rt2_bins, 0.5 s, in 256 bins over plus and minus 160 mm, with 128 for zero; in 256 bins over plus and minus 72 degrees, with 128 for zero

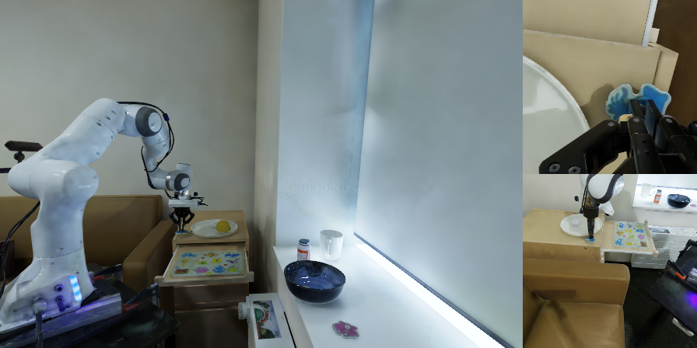R 584 282 44, -5 8 -100, -77 63 8, 11. Camera -204 -851 506, 79 60 -13, 61 -79 0

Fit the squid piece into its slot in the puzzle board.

0 108 25 144 123 129 55 254
